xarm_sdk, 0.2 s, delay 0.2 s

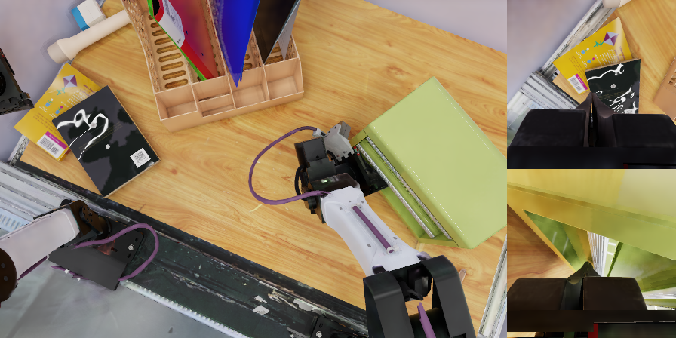R 352 -222 48, 64 -61 -46, 34 -31 89, 0. L 191 494 152, 29 30 -91, 71 -70 0, 0. Camera 155 1 749, 15 6 -99, 40 -92 0
right.set_servo_cartesian([351.9, -222.5, 48.0, 117.5, 0.8, 46.7])
right.set_gripper_position(0)
left.set_servo_cartesian([190.8, 493.9, 152.2, -179.7, -25.0, 45.3])
left.set_gripper_position(0)

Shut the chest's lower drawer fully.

right.set_servo_cartesian([351.9, -225.3, 54.8, 115.2, 0.9, 46.0])
left.set_servo_cartesian([191.0, 494.1, 152.3, -179.7, -25.0, 45.2])
